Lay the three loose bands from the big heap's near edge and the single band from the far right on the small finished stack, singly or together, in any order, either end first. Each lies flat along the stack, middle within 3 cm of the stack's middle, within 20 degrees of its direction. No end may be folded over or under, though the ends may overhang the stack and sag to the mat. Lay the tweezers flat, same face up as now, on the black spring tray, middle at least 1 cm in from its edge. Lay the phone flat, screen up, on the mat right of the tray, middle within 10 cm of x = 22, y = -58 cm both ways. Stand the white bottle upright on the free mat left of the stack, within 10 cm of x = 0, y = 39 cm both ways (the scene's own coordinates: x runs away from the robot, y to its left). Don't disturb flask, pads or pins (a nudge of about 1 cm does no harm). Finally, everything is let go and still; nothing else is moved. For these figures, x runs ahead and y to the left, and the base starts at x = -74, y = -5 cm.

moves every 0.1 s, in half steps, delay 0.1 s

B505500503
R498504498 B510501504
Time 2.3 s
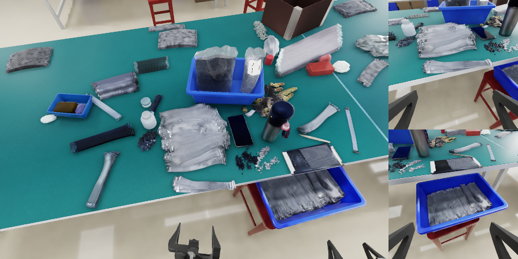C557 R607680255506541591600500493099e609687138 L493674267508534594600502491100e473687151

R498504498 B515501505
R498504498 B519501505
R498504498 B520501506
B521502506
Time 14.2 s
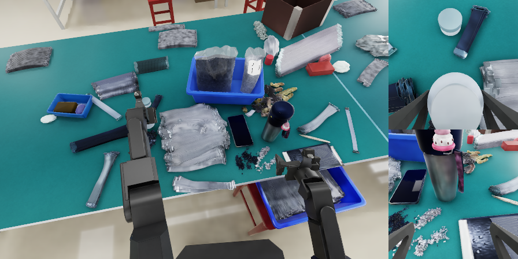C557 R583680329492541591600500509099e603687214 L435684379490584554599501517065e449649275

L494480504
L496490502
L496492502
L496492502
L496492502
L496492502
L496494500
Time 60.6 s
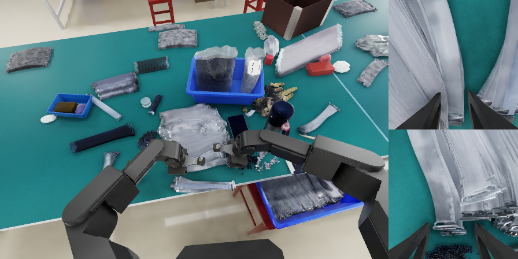C557 R528700332472596502505499600059e609632300 L478699322511599505493506400034e423630270

L498520500
L498518500
L498516498
L498514496
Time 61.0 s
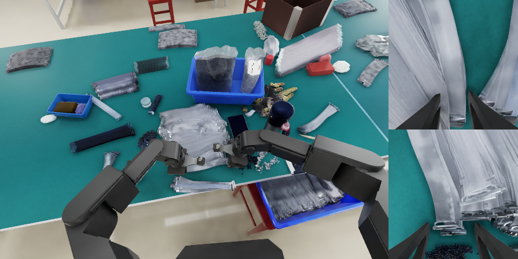C557 R528700332472596502505499600059e609632300 L478700323512599506492507401034e423630270

L500514496
L500514496
L500512498
L500512498
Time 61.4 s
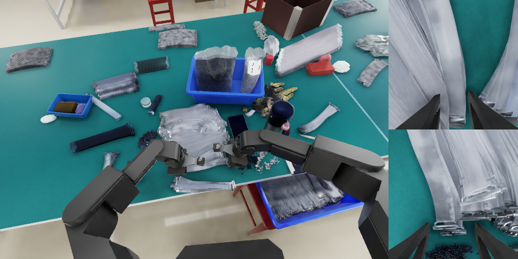C557 R528700332472596502505499600059e609632300 L478700323512599506493506400034e423631270

L500512496
R500502500500500500460 L500510496498500502466
R500504498500500500460 L500510496498500502466
R500504500500500500460 L500510496498500500478
R500504498500500500467 L502510496498500500479
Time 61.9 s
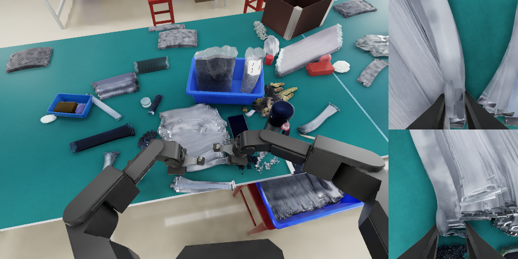C557 R528700332472596502505499600034e609632300 L478700323511599506493506400023e423631270

R500498500500500500467 L502504496498500500479
R500494498500500500467 L502500496
R500484498 L502488496
R498476496 L502478496
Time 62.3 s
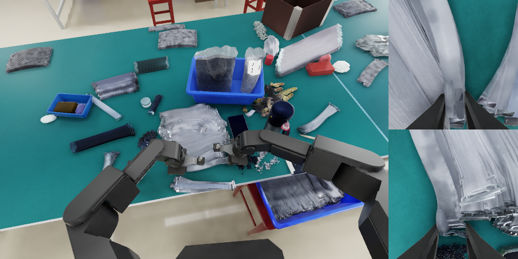C557 R528700332472596502505500600034e609632300 L478700323511599505494506400023e423631270

R496468498 L504468500
R496460502 L504460502
R498458502 L504454506
R500460500 L504458502
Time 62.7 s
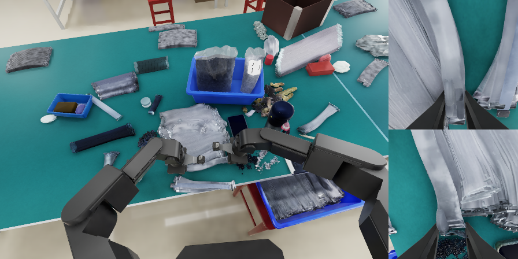C557 R527696331473596501505500600034e609630301 L478697322510599503494504400023e423629270

R500464500 L504462502
R500468500 L504466500
R500476500 L504472502
R502480500 L504478500
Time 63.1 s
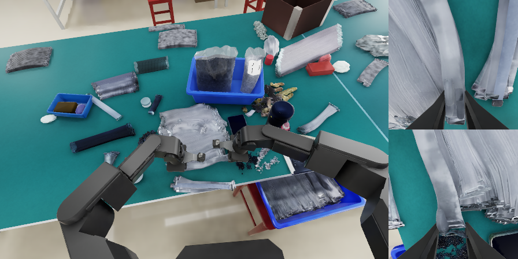C557 R527692331473596501505500600034e610628301 L478692323510599504494504400023e422627270

R502486498 L504482500
R500486500 L504484500
R500488500 L502486502
R502488500 L502486502
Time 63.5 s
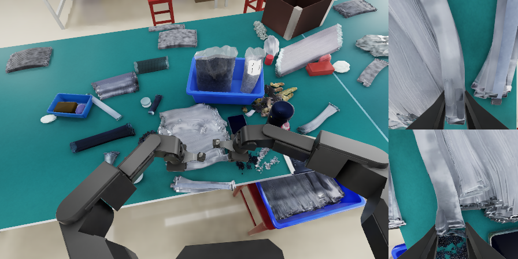C557 R527691331473596501505500600034e610628301 L478691323510599504494504400023e422626270

R500488500 L502486502
R502488500 L502488500
R500492500 L502496500
hold
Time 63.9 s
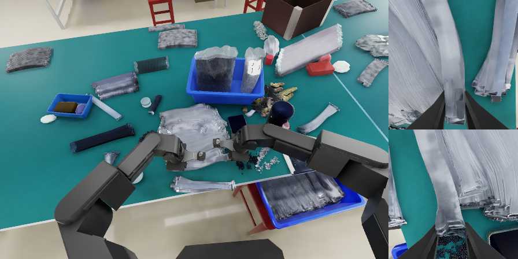C557 R527690331472596502505499600034e611628301 L479690323511599505494505400023e421625270

hold
hold
R501500484500504500490 L501500490500504502490
R502500470500508500490 L499500482500508500490
R501504436498510502490 L501500462500514500490
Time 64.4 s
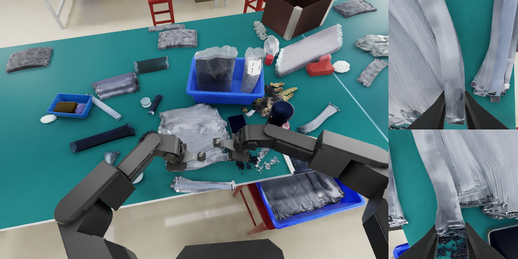C557 R527689331473596503507499600034e611628301 L479689323511599505493505400023e421625270

R503510410498516502490 L498504450500518500490
R500510394498514502490 L501506440500522500490
R498504394500512502490 L503512434498522500490
R494506413500508502490 L502518444498518500490
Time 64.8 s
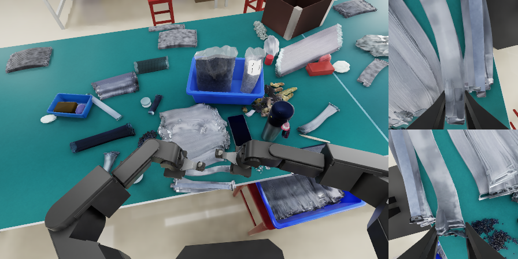C557 R528689316473596507522500597034e618634297 L478688314511599504479507402023e418624266

R496512425498506502490e505518490 L501522454498514500490
R497524458e498504500 L504530470498508500490
R502534476 L505532482
R502532496 L503532492
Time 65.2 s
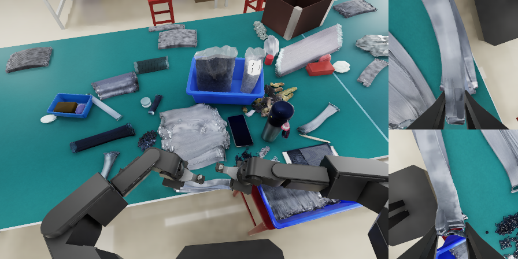C557 R527691304472596507527501596034e619638294 L478692307511599503471506404023e416626263

R504532502 L500528496
R506532502 L500524496
R506532500 L502520496
R506526500e494496504 L504514498
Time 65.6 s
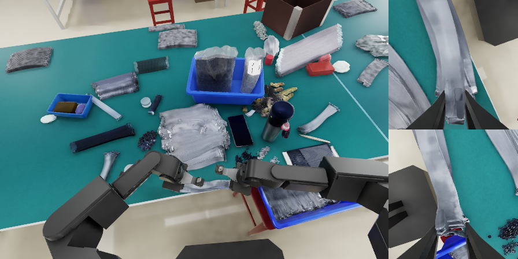C557 R527693304471596507526500597034e619638294 L478695306511599503471506405023e416628262

R506520502e496494506 L504512498
R506516504 L506510498
R504510506 L506510498
R504512504 L506508498
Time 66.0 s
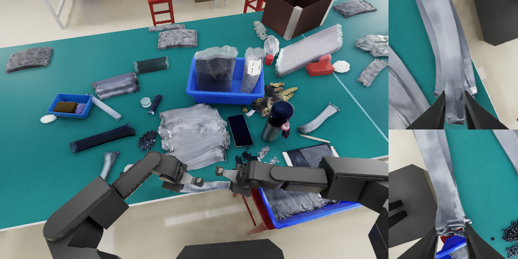C557 R527695303472596507526500597034e618637295 L477695306511599503471506404023e416629262

R502510502 L504508498
R500508500 L504506498
R500506500 L504504498
hold
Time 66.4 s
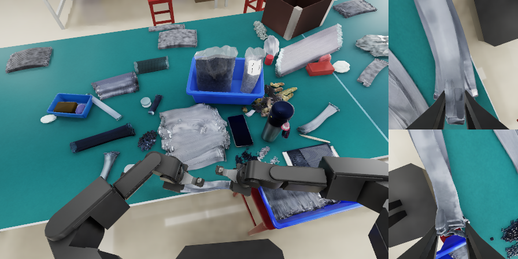C557 R528696304473596507527500596034e618637295 L478696306511599503471506404023e416630262

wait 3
R500500500500500500514 L500502500500500500514
R500500500500500500513 L500500500500500500511
R498500500502500500512 L502500500500500500509
hold
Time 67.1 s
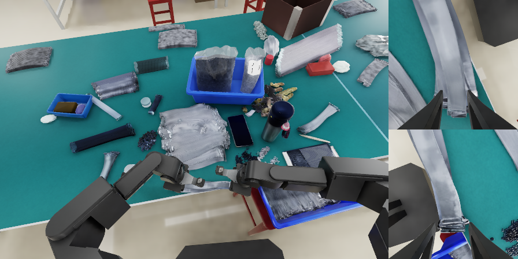C557 R528696304473596507527500596044e618637295 L478696306511599503471506404032e416630262

hold
hold
hold
R500488498 L498490500
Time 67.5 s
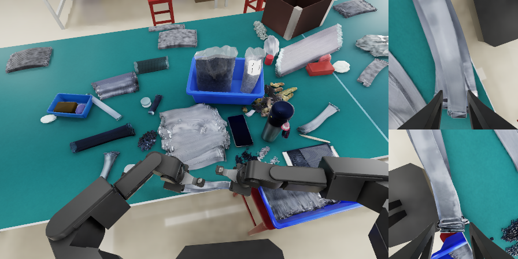C557 R528696304474596508527500596045e618637295 L478696306511599503471506404032e416630262

R500476498 L498480500
R496450498 L496460502
R494428500 L494440506
R498426524502510506500 L478426494
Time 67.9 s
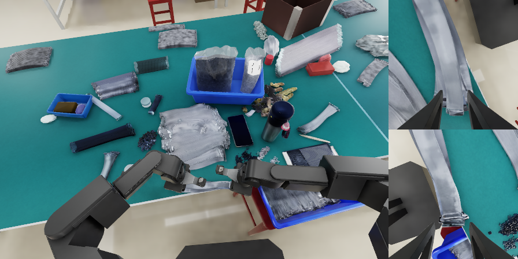C557 R529694304476597507528500596045e618636295 L480694305512599500471504404032e416629263

R507438545502522506500e509456513 L470424476
R522466578502540504540e509464509 L461424457
R534482611506554500540 L462422449
R541500621502562500537 L465430453
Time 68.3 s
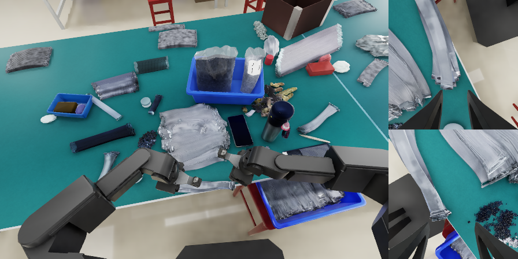C557 R530682315474596514546499589069e619629298 L475678299512599501472504404032e410617258

R539500621502562502517 L471440462e471432460
R531498619502560504507 L480460472e482444475
R525498618502560504500 L483468483
R517496616502558504500 L493486489
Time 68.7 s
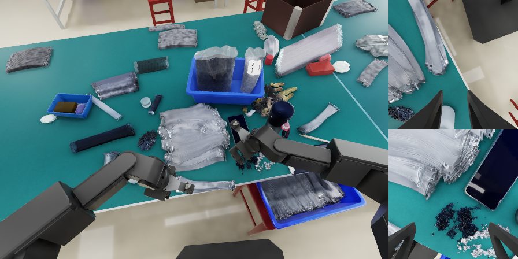C557 R539682338483595526579498561096e618628298 L471667293511599503471506404032e405607252

R517496616502558504500 L494496494
R520492608502552504500 L494496502
R517490594502546504500 L494496502e498478498
R511494563500532504500 L494496502e498476500
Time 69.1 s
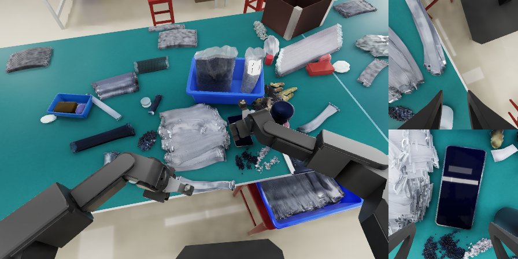C557 R544682359492594533596498527096e610629301 L471667292512599502471505404032e404606251

R503496540500520504500 L492496503
R497496518500510504500
R491494507 L502504496
R488492503 L502504496
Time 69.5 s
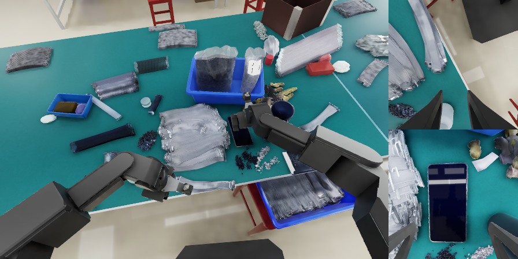C557 R546682366496594534599499515096e606628302 L470666292511599503471506404032e404603251

R488492503 L500504498
R488492503
R488492501
R492494501
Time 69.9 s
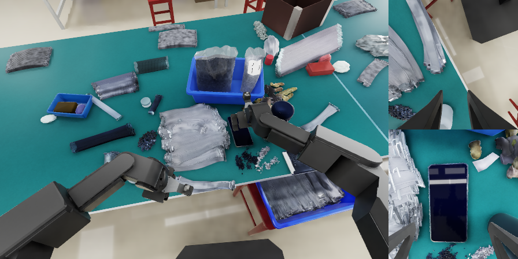C557 R546682366495594534599500515096e605628302 L470666292511599502471505404032e404603251

R496498500
hold
hold
R498514502
R498526504
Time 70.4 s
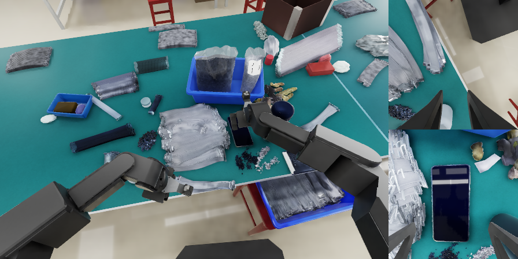C557 R545681366495594534599500515096e605628302 L470667292511599502471505404032e404603251

R496554504
R496578500
R500590496494500498500
R504580498494500498500
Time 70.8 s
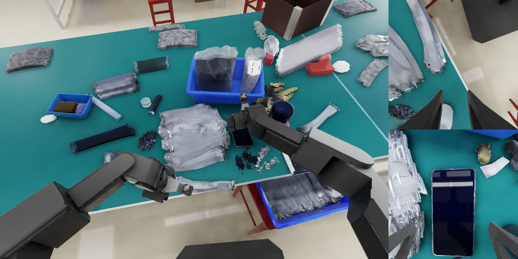C557 R543689369494593536599501516096e602632302 L470666292511599502471506404032e404603251

R508556503
R506544500
R502534498
R502528494
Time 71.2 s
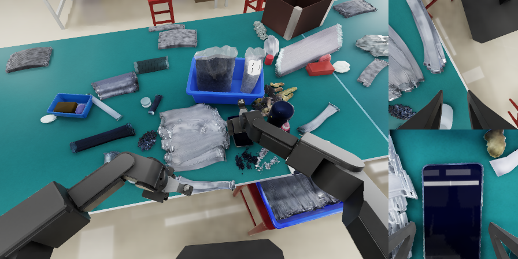C557 R543697370494593535599500516096e599635301 L470666292511599503471506404032e404603251

R502518494
R502514494
R502512494
R500512494
R500512494
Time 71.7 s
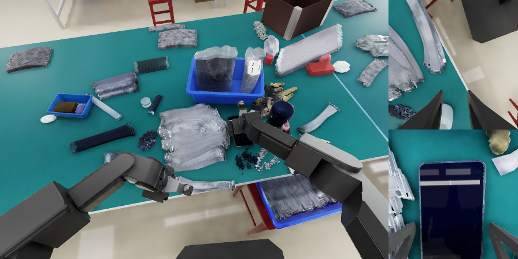C557 R543699370495594535599500515096e598636301 L470666292511599503471506404032e404603251

R500508496
R500504498
hold
hold
R500502498500500500472
